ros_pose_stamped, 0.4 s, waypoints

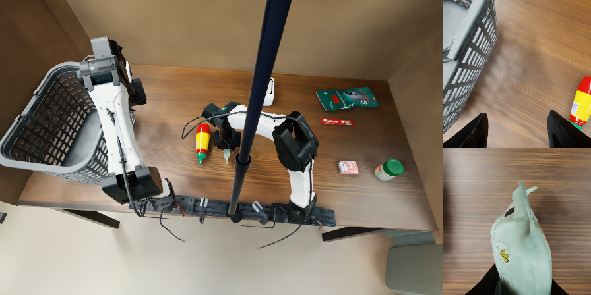R 242 36 65, 4 -4 -100, 2 -100 5, 24. L 245 352 327, 42 18 -89, 40 -92 0, 46. Camera -188 46 881, 47 2 -88, 8 -100 2
right_pose: {position: {x: 0.2419, y: 0.0360, z: 0.0650}, orientation: {x: 1.000, y: 0.010, z: 0.019, w: 0.022}}
right_gripper: {position: 0.0242}
left_pose: {position: {x: 0.2446, y: 0.3518, z: 0.3266}, orientation: {x: -0.951, y: -0.199, z: -0.232, w: 0.048}}
left_gripper: {position: 0.0461}

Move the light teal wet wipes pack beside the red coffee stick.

right_pose: {position: {x: 0.3022, y: -0.1217, z: 0.0845}, orientation: {x: 0.969, y: -0.245, z: 0.034, w: 0.018}}
right_gripper: {position: 0.0000}
left_pose: {position: {x: 0.2448, y: 0.3517, z: 0.3267}, orientation: {x: -0.951, y: -0.199, z: -0.232, w: 0.048}}
left_gripper: {position: 0.0456}
